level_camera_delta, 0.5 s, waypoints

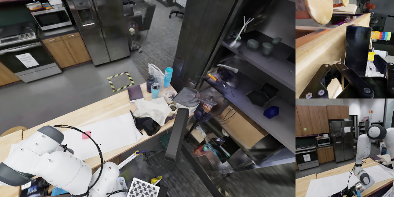R -732 1062 -1, -89 33 -33, -31 -95 -11, 60. Camera 1116, 0 82 57, 100 0 0

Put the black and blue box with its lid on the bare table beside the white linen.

R518512506507501482499
